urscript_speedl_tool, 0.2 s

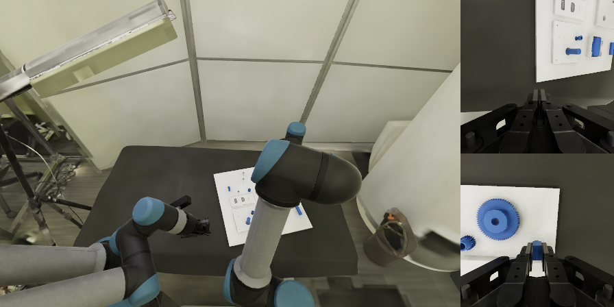R 291 907 690, 0 100 0, 97 0 26, 11. L -76 806 320, 52 85 13, 82 -53 20, 1. Camera 959, 1 75 66, 100 -2 0

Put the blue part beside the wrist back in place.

speedl(in_tool([0.000, 0.000, 0.005, 0.00, 0.00, 0.00]), a=5) # right
rq_move(255) # right
speedl(in_tool([0.000, 0.000, 0.000, 0.00, 0.00, 0.00]), a=5) # left
rq_move(255) # left
